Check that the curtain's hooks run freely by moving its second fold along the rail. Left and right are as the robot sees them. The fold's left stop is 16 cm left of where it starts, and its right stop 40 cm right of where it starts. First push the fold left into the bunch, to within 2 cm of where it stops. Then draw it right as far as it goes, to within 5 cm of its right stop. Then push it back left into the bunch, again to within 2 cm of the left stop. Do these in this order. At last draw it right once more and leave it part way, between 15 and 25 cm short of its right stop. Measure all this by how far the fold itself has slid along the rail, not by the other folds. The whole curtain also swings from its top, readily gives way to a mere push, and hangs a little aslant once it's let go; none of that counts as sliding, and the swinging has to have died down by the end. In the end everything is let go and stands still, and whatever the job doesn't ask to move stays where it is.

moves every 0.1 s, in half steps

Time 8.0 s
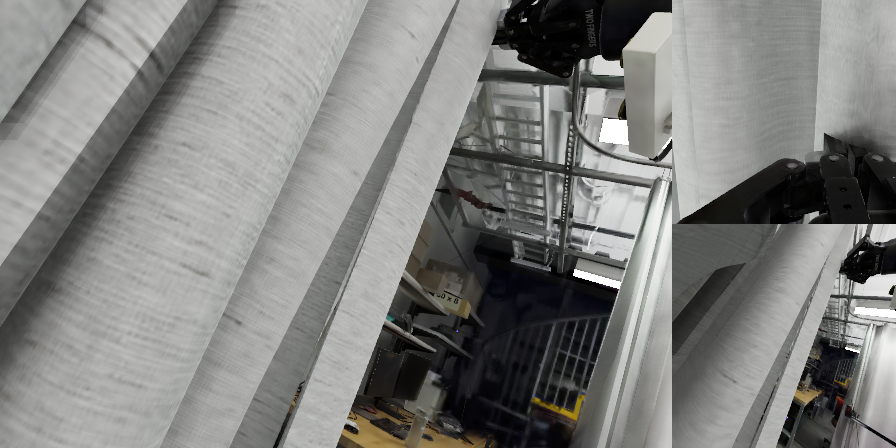C489 R505413353419503558442498419006e649457270

R510472489504500507495
R510478489506500506495
R510482489506502506495
R511482491506502506495
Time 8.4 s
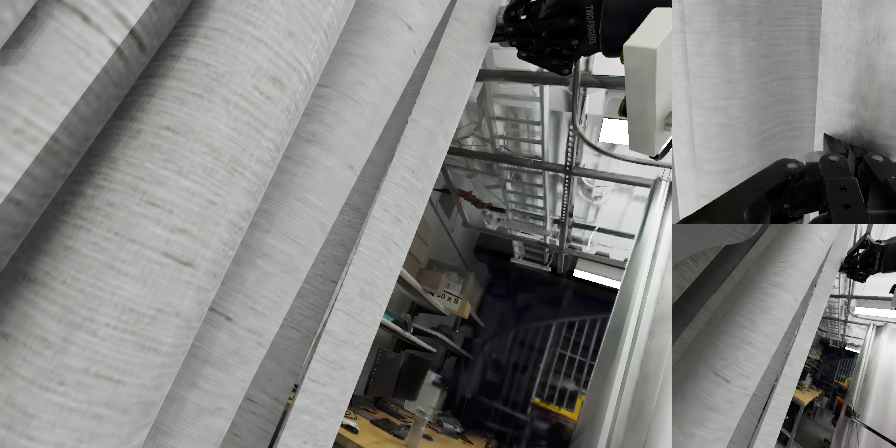C489 R504413352419503558442498419006e648457269

R513482494506500506495
R512482497505500504494
R513482498505500504494
R512482500503500505494
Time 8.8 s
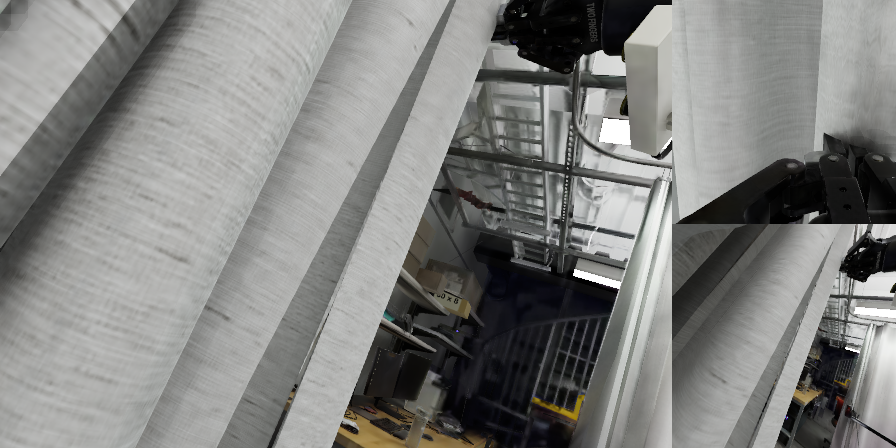C489 R504413352419503558442498419006e648458268

R512482500503500505494
R512482500503500505494
R510482501
R508482502
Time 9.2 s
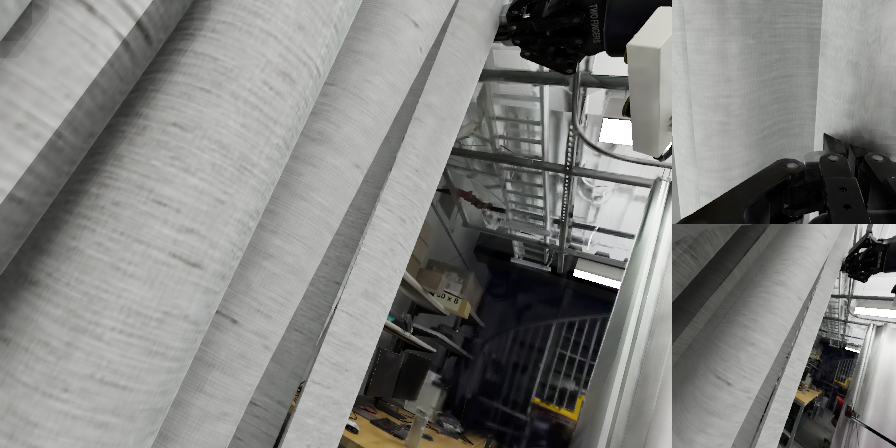C489 R505413352419502558441498419006e648458268

R507482500
R504482499
R502484499
R501484497
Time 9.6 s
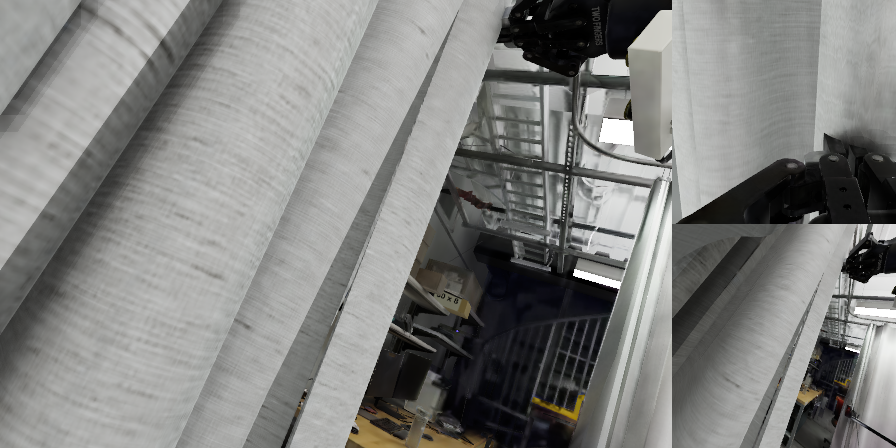C489 R506413352419502559441498419006e649458268

R499484496
R498484494
R498484494
R498484494
R498484494
R498484494
R498484494
R508482512506498501495
R516478532507498500495
R530472557511498498494
R538468576512498497494
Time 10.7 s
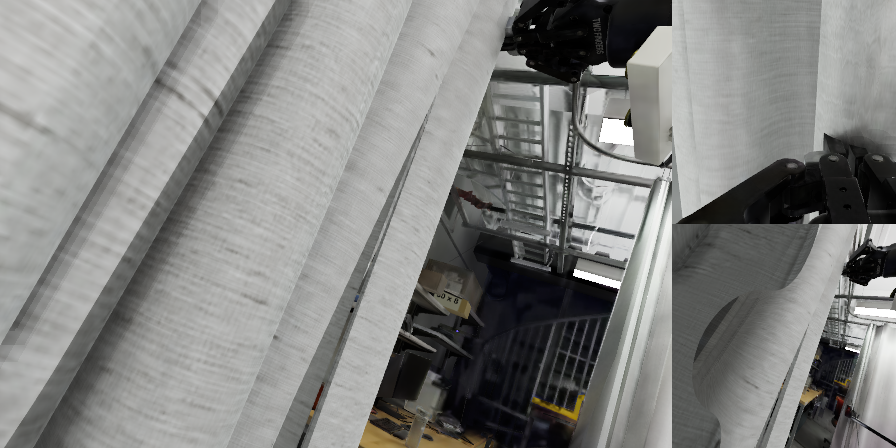C489 R509412357419501559441500419006e650458270

R539468582512498497494
R538466583512498497494
R534466581514496496494
R524470573511496495494
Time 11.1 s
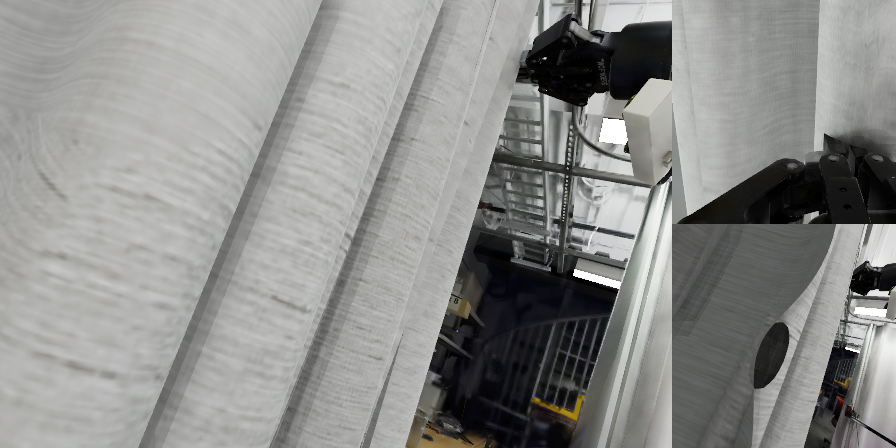C489 R518408371420498560440507420006e654456277

R517472570510496493494
R514472569510494493494
R509474566507494493495
R509472568507494493495
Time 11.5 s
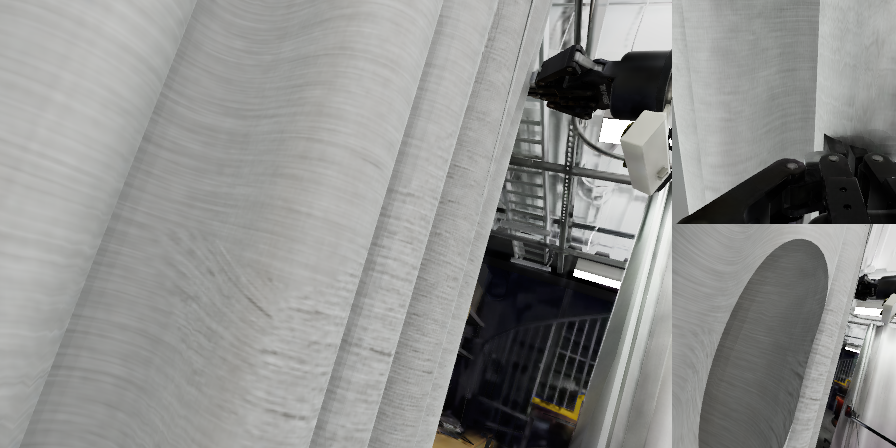C489 R525403383420496560440513421006e657454286

R510472570507496493495
R508474567506496491495
R507474569504496492495
R508476571503496491495
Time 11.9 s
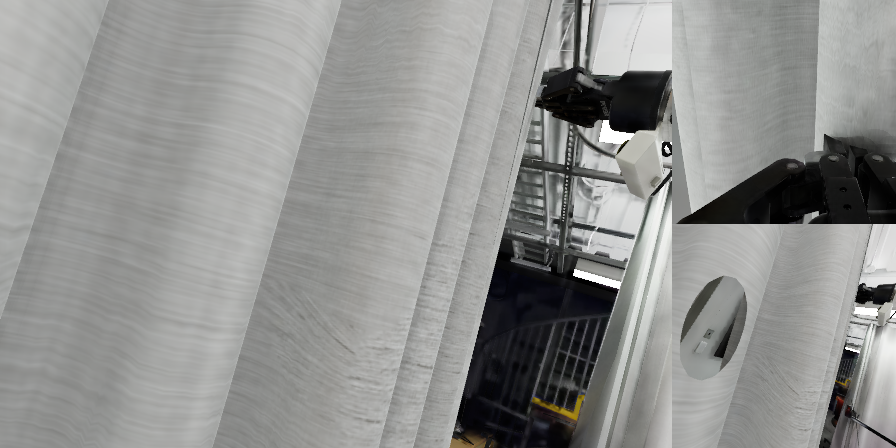C489 R530398393420494560440519422006e659453294

R506480568501494490495
R506484570499494491494
R507490572495494492494
R504496572492496491494
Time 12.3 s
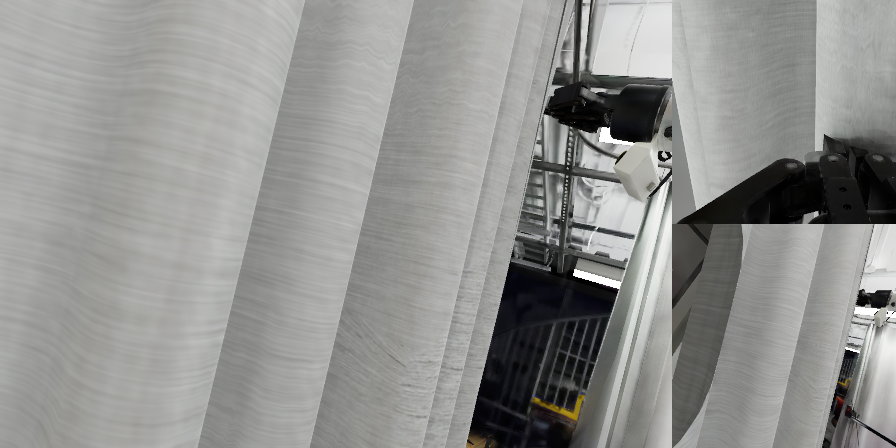C489 R538391406420490559440523423006e662453305

R504504576489496490494
R503510582488496489494
R503518584486496490494
R504526590483496489493
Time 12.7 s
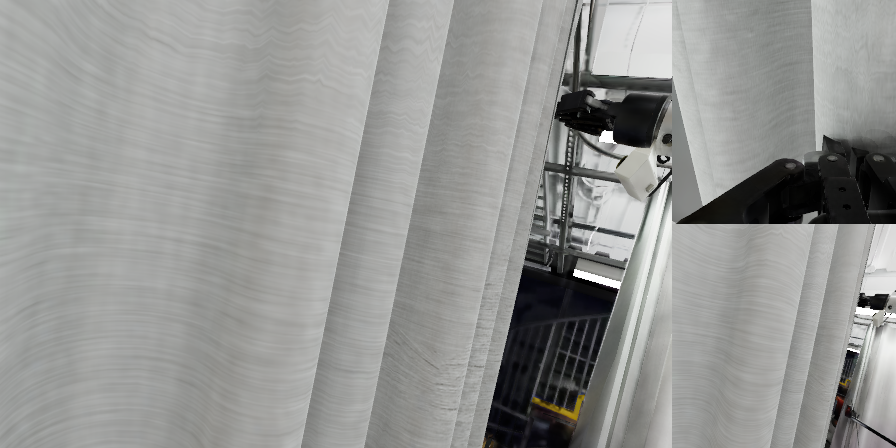C489 R543384416420488558441525424007e663454314

R507534598482496490493
R508542600481498489493
R510550606478498488493
R509558609477498487493
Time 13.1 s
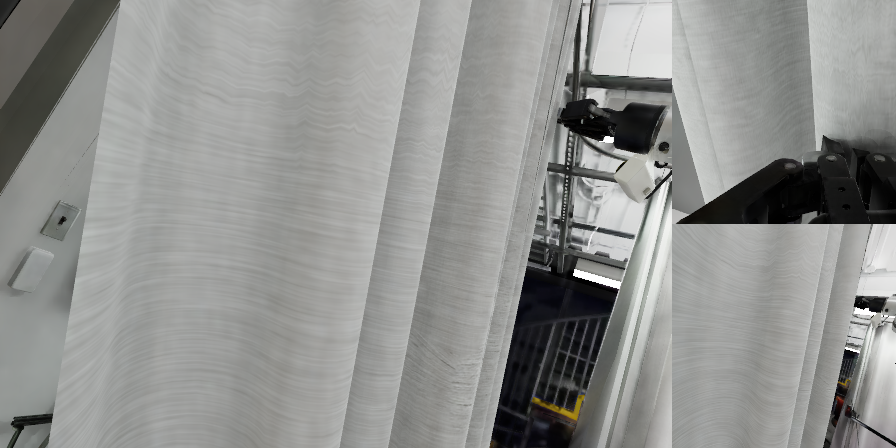C489 R549379425420485558440525424008e663455321

R506564608476496485493
R503572610476496485493
R503578610474496486493
R500582605476494485493
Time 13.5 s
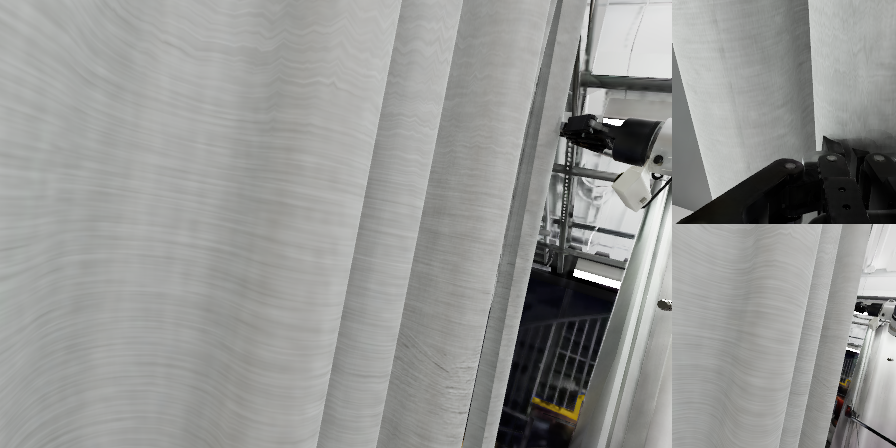C489 R557376440421485559439523424007e662456330

R500590605473494484493
R500594605473492484493
R496598600473492484493
R495604599473492484493
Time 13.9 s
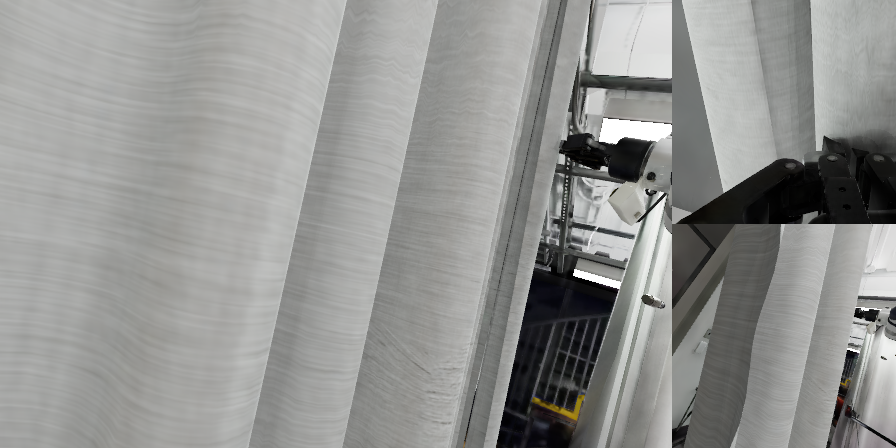C489 R564376454422486561438519424007e661458338

R495612599473490484493
R490616595473490484493
R490624595471488485493
R488632591471488488493
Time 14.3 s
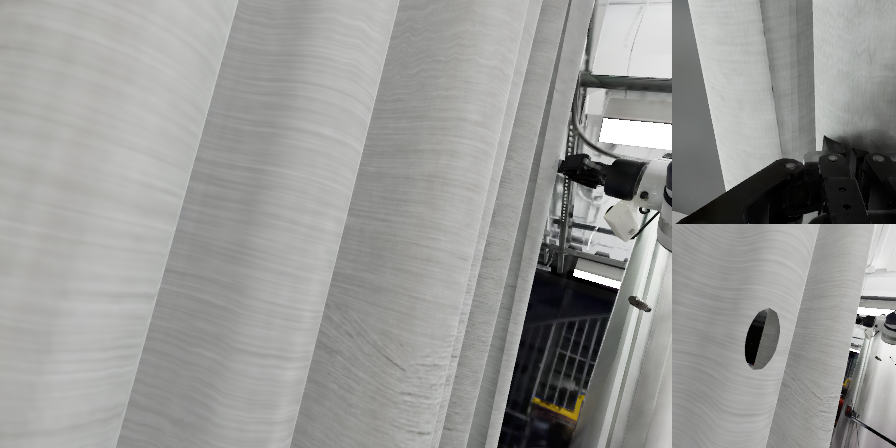C489 R571380466422487562437515424007e660460344

R475624567474488486493
R473624561474488486493
R471626557474486486493
R469628559476486485493
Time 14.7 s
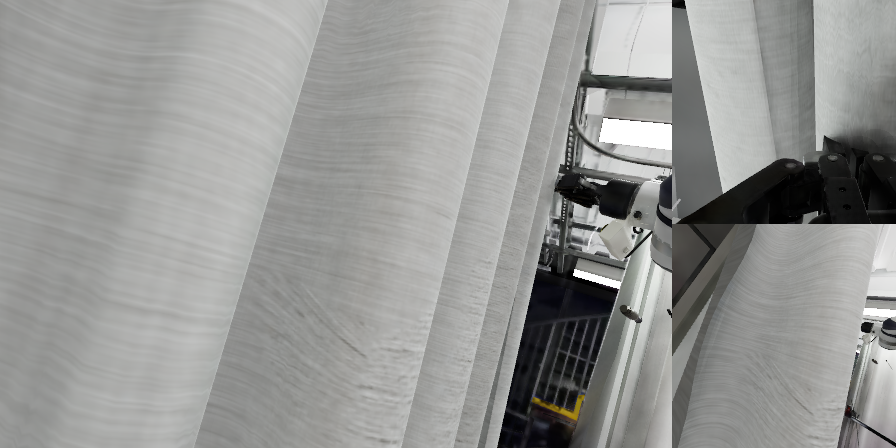C489 R575385474423487562436510424007e660463348

R467628555476486485493
R462626549476486485494
R454616535477484484494
R450610526477484484494
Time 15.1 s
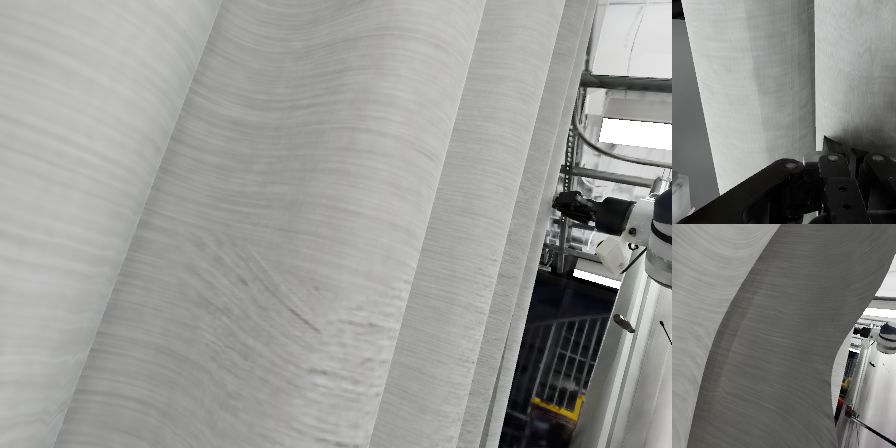C489 R580391483424488563436506424007e660466352

R445606519480484484494
R442602514480484484494
R441600512480484484494
R440600511480484484494
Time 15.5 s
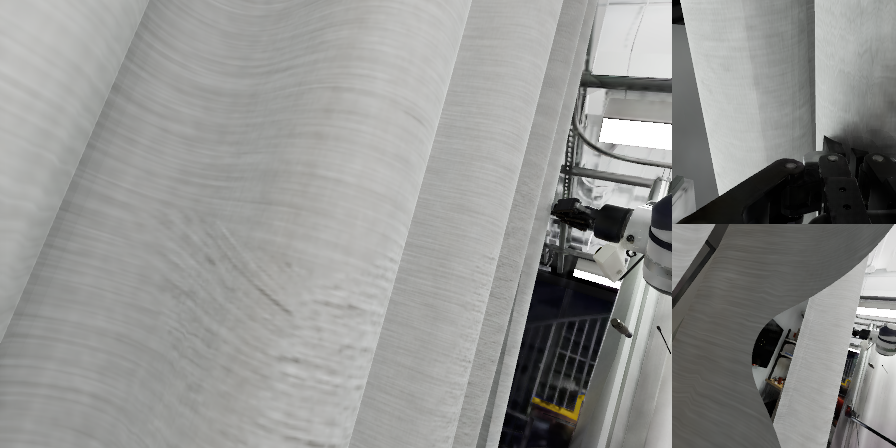C489 R581393485424489564436505424007e660467353

R440600511480484484494
R440600511480482484494
R438596507482482483494
R436592504482482483494
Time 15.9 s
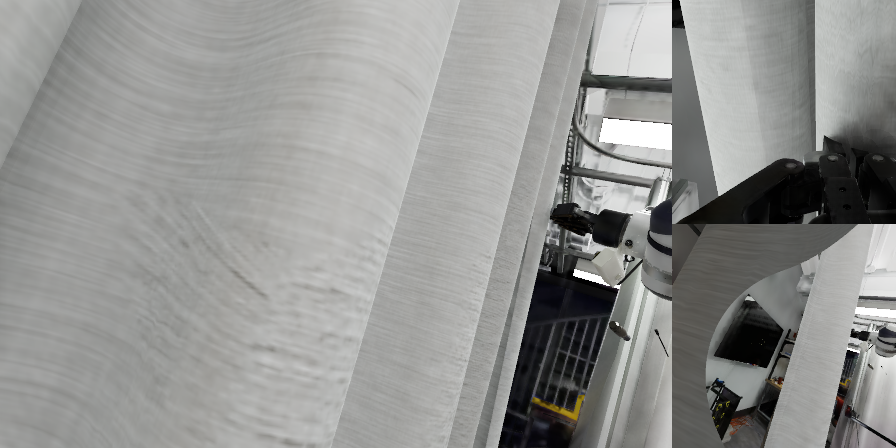C489 R583396488424489564436504424007e660468355

R434590498482484483494
R432586494482484483494
R432586494483484482494
R432586494483484482494
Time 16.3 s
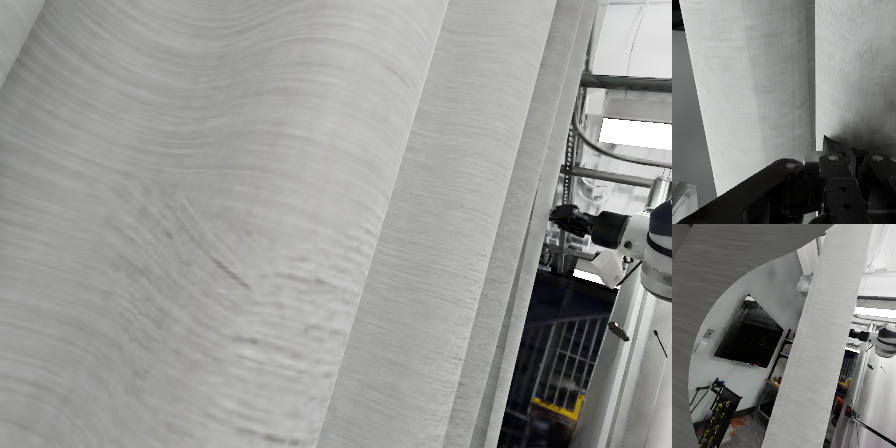C489 R582397488423490563437504423007e660468355

R435582495485484484494
R443572494486488485494
R462552494489492490494
R483530492494496494494
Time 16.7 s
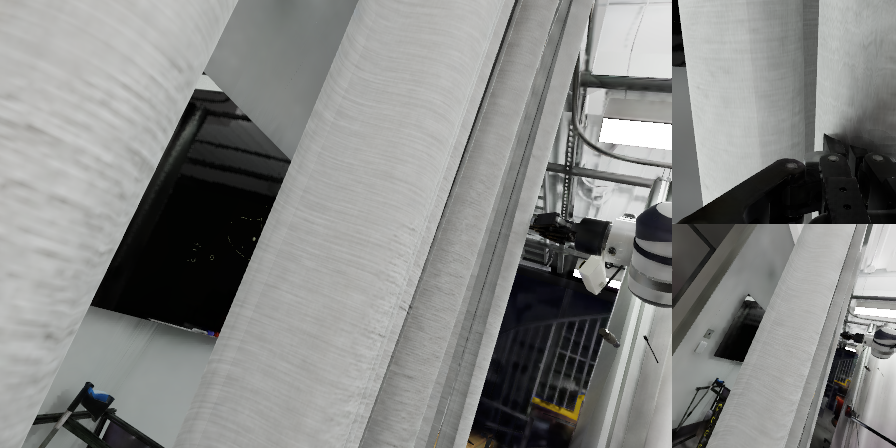C489 R573407488419499558442503419006e659469356

R501508494
R511492495
R516486495
R514486496
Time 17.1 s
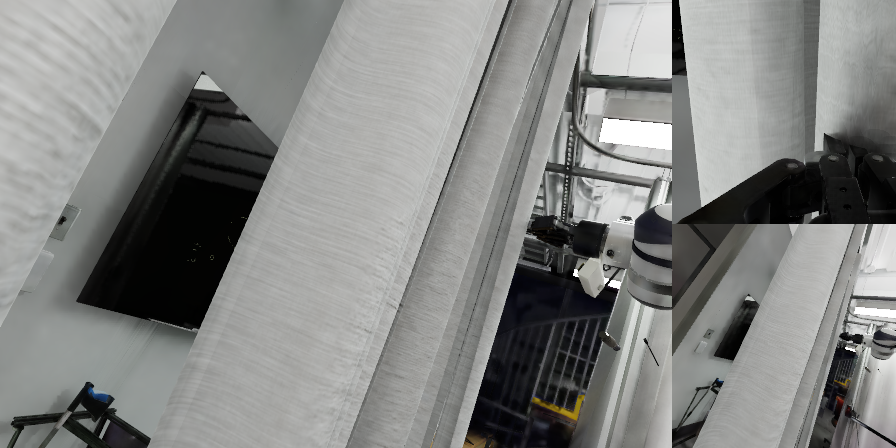C489 R574408488419500558442503419006e660469356

R508488495
R499490496
R493494497
R491496497
